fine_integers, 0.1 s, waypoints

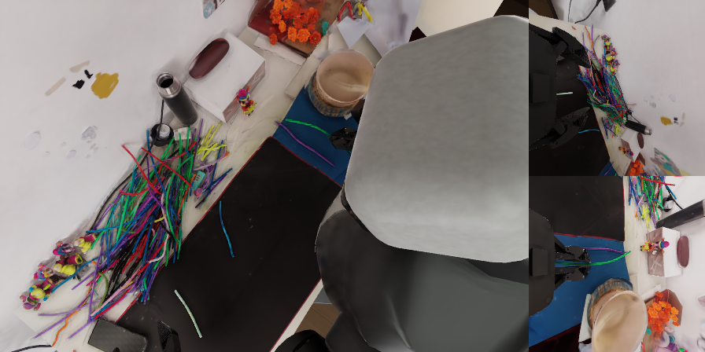R 159 -226 67, 56 -6 -82, -9 -100 1, 5. L 272 446 233, 76 -29 -58, -38 -92 -3, 92. Camera 175 117 863, 11 -15 -98, -82 -57 0
15902,-22586,6732,29648,-1316,9187,466,27170,44638,23328,26085,-5398,13586,9240

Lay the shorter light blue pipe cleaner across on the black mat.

16376,-21843,7541,29719,-1142,9313,0,27170,44638,23328,26085,-5398,13586,9240
